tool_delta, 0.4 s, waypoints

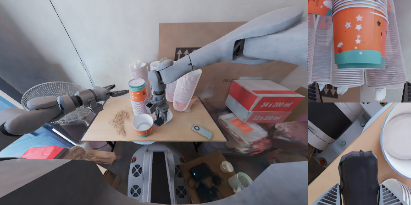R 43 513 386, 8 100 -1, -71 7 70, 55. L -230 316 497, 49 26 83, -86 -1 51, 119. Base. Camera 708, -1 67 74, 100 1 0

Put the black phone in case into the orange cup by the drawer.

R572624487491494492490 L500500500500500500501 B500500500
